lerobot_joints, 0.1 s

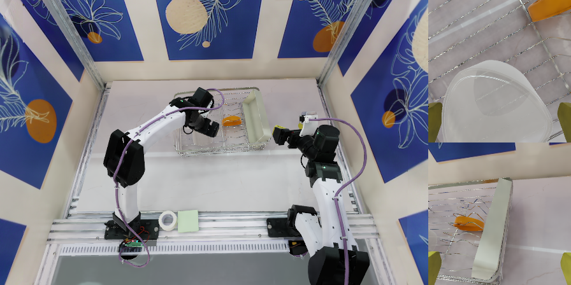R joints -8 46 36 -12 -25 4, 306 -280 232, 89 29 -35, 22 -95 -22, 93. L joints -37 112 96 -50 -5 -9, 385 40 124, 36 -16 -92, -42 -91 -1, 93. Camera -171 -14 944, 50 1 -86, -1 -100 -1
{"right_j1.pos": -8.5, "right_j2.pos": 45.7, "right_j3.pos": 35.6, "right_j4.pos": -12.3, "right_j5.pos": -24.8, "right_j6.pos": 4.3, "right_grip.pos": 99, "left_j1.pos": -36.6, "left_j2.pos": 112.4, "left_j3.pos": 95.8, "left_j4.pos": -50.2, "left_j5.pos": -4.7, "left_j6.pos": -8.9, "left_grip.pos": 100}

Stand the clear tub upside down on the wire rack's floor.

{"right_j1.pos": -8.5, "right_j2.pos": 45.7, "right_j3.pos": 35.6, "right_j4.pos": -12.3, "right_j5.pos": -24.8, "right_j6.pos": 4.3, "right_grip.pos": 100, "left_j1.pos": -34.9, "left_j2.pos": 107.6, "left_j3.pos": 98.1, "left_j4.pos": -56.9, "left_j5.pos": -4.6, "left_j6.pos": -8.0, "left_grip.pos": 100}
